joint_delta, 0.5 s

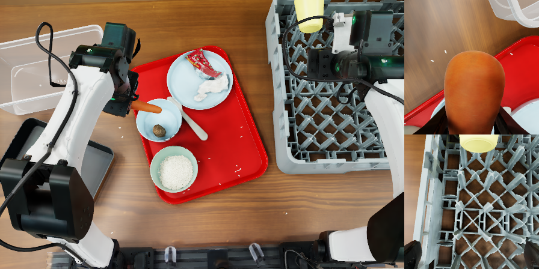R joints -4 93 79 -41 -1 -5, 424 -268 200, 57 1 -82, 3 -100 1, 83. L joints -8 105 87 -65 -9 -82, 372 214 139, 16 13 -98, 95 -30 11, 34. Camera 40 23 891, 30 0 -95, -3 -100 -1

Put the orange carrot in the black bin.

R492390441442470464501 L743329298559546801466
